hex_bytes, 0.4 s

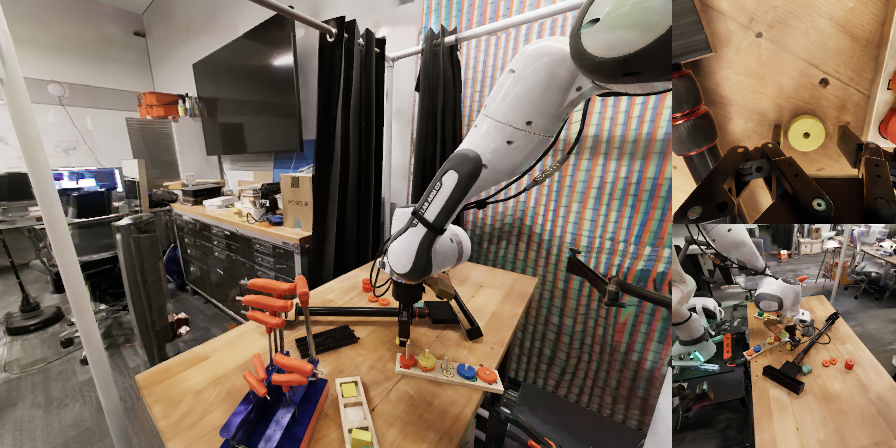R 166 454 610, 1 100 0, -28 0 -96, 50. Camera 474, -1 24 97, 100 2 0

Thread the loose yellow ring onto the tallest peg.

8048027FF8008008005DC
